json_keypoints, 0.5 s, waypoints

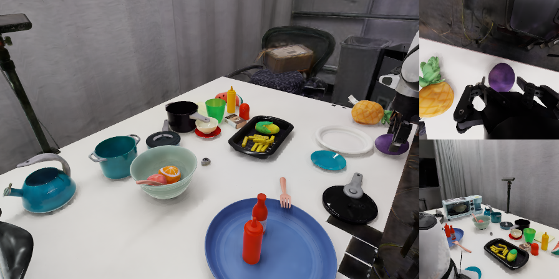R 336 -272 33, 0 0 -100, -26 97 0, 87. Camera 311 588 487, 56 -63 -53, -76 -65 -3
{"arm": {"points": [335.8, -272.2, 152.8, 350.0, -323.7, 32.6, 322.1, -220.1, 32.9]}}

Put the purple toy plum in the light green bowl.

{"arm": {"points": [336.3, -271.8, 151.7, 342.9, -298.2, 31.7, 329.2, -245.5, 31.7]}}
